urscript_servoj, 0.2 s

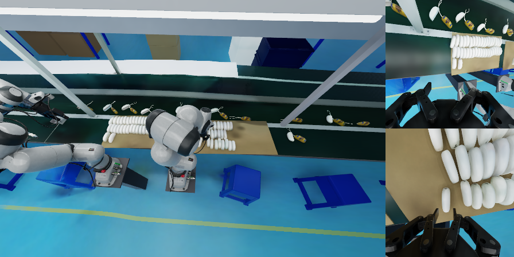R joints -14 -14 -18 -166 -11 142 -9, 249 -445 71, -17 5 -98, -23 -97 -1, 45. L joints 3 -28 46 -131 8 98 41, 250 579 305, 0 -31 -95, 0 -95 31, 90. Camera -237 -406 1084, 51 3 -86, 6 -100 0
servoj([-0.2449, -0.2450, -0.3198, -2.8967, -0.1989, 2.4707, -0.1522]) # right
rq_move(128) # right
servoj([0.0466, -0.4894, 0.8093, -2.2850, 0.1371, 1.7031, 0.7131]) # left
rq_move(0) # left

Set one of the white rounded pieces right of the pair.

servoj([-0.2385, -0.2179, -0.3128, -2.8855, -0.1823, 2.4853, -0.1368]) # right
